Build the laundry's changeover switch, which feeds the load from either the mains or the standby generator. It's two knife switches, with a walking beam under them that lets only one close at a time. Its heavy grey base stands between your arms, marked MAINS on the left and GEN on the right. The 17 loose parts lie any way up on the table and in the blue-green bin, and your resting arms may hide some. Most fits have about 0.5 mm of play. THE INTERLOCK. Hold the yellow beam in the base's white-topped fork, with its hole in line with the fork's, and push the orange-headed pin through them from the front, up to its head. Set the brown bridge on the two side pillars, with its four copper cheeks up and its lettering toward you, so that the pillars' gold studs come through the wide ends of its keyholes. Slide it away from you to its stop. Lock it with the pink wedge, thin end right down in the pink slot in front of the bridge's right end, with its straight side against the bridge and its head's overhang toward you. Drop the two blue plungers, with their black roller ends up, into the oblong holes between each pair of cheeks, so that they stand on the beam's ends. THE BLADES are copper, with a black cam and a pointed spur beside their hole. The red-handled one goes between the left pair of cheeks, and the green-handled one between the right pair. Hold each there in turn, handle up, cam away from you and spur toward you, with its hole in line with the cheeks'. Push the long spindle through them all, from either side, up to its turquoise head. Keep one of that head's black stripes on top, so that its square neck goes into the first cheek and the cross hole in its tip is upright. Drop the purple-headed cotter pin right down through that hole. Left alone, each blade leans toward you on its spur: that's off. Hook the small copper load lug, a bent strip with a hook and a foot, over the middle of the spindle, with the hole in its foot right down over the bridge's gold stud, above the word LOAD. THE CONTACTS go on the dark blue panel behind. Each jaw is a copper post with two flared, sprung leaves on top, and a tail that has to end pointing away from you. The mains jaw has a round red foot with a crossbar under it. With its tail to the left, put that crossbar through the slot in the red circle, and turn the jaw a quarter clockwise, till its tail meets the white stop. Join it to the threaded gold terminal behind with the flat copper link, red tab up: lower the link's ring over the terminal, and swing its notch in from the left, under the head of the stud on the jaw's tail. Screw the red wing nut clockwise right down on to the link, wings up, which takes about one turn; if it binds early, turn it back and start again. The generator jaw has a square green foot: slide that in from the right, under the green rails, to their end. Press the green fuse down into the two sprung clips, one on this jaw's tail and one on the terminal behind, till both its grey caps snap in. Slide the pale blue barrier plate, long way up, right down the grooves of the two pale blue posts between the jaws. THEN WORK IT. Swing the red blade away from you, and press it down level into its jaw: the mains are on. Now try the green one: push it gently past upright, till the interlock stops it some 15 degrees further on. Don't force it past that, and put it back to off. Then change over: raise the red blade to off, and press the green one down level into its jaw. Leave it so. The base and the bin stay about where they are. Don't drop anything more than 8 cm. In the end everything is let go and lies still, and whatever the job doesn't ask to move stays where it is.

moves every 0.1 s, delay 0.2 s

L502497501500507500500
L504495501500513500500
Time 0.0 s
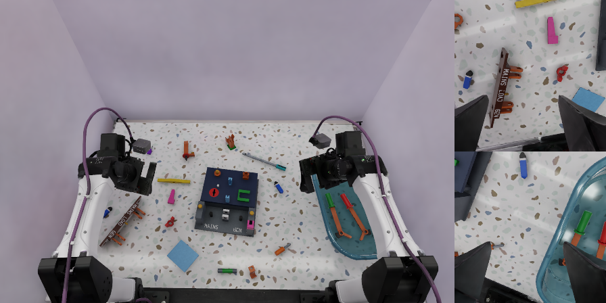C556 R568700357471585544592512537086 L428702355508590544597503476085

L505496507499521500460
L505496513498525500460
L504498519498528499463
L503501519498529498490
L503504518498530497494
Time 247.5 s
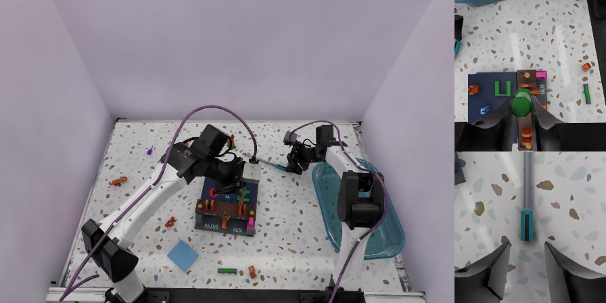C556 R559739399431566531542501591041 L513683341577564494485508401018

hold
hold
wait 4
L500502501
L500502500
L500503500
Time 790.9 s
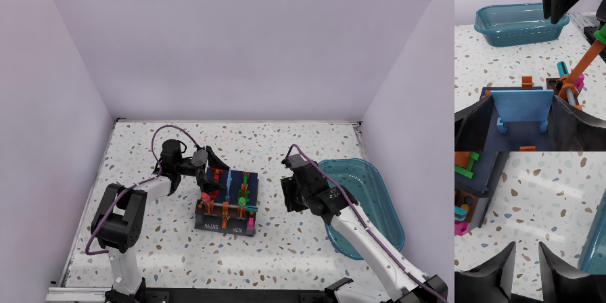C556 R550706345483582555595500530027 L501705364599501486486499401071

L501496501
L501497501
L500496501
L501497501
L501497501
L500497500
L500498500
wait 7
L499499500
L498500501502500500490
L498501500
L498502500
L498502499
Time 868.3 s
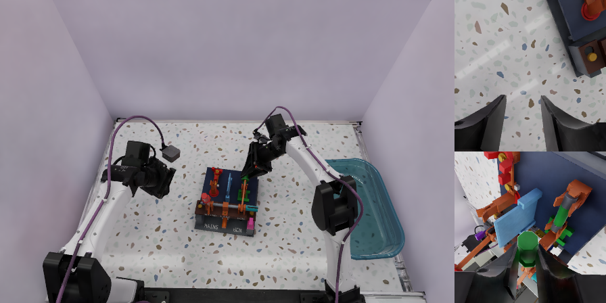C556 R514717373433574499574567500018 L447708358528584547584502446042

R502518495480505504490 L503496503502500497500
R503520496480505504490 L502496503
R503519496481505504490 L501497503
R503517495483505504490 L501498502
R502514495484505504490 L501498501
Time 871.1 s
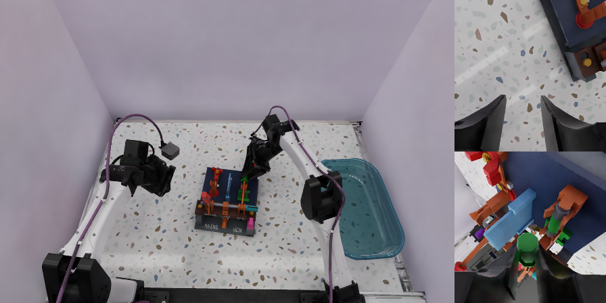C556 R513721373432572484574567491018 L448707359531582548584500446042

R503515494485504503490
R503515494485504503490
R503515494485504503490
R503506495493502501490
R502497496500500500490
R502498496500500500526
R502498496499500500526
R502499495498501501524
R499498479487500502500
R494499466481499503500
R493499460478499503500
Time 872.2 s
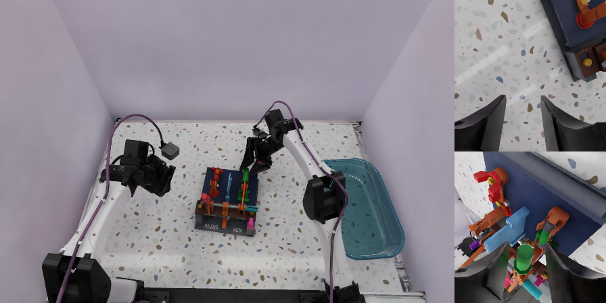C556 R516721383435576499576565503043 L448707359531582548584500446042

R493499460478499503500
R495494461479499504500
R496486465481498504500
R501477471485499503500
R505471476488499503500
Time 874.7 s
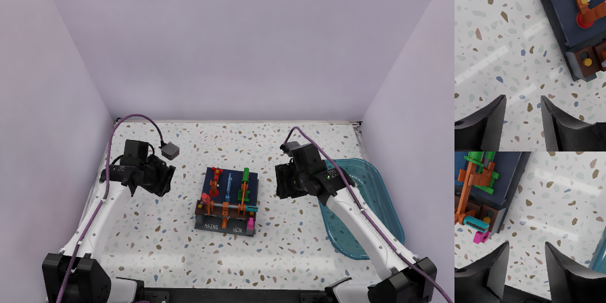C556 R546701350477583551596509528043 L448707359531582548584500446042

R509512492499500494500
R508515491498500494500
R508518488497499494500
R508516487497499494500
R507514488498499495500
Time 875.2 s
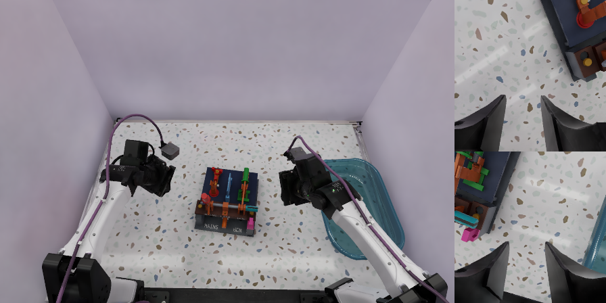C556 R549702348480580557596504528043 L448707359531582548584500446042

R507514490497499495500
R506515491496499495500
R504514493495499495500
R503514494494499496500
R503514494494499496500
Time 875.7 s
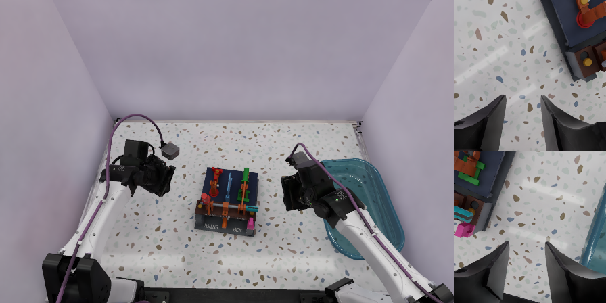C556 R550702346481578559596502528043 L448707359531582548584500446042

R503514494494500496500
R503514494494500496500
R503514494494500496500
R503513495494500496500
R502511495495500497500
R502507496496500498500
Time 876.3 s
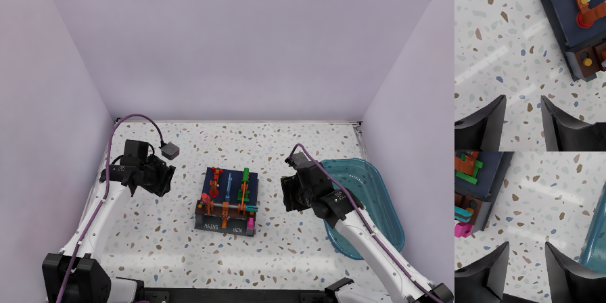C556 R550704345482580558596501528043 L448707359531582548584500446042

R502502497
R501500498
hold
hold
R500498501
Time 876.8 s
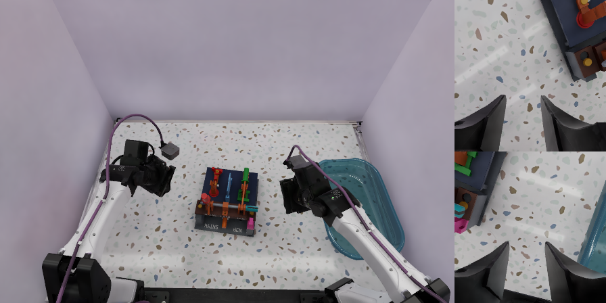C556 R551706344484582555596500529043 L448707359531582548584500446042

R499498501
R499498501
R499498501
R499498501
R499498501
R499498501
R499498501
R500498501
R500498501
R499498501
R499498501
R500498501
R500498501
R499498501
R499498501
R499498501
R500498501
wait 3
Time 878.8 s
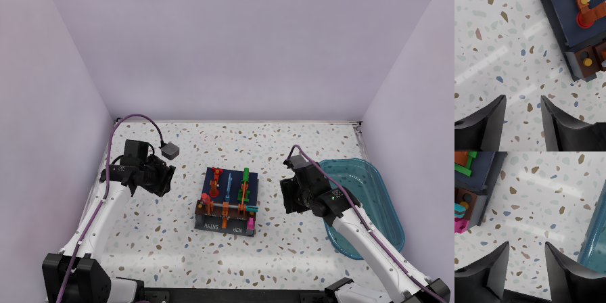C556 R551705344484582555596500529043 L448707359531582548584500446042

done
